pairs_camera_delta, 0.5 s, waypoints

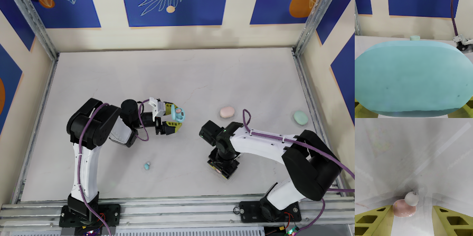R 157 194 975, -1 59 81, 72 57 -41, 36. L 4 -2 1002, 100 -8 6, 10 84 -54, 58. Camera 959, -2 -51 -86

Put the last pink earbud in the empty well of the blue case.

R: position x=-7 y=-5 z=+6 rotation rx=+1.6 ry=-2.0 rz=+0.0 grip=+1 | L: position x=+0 y=+0 z=+0 grip=-9
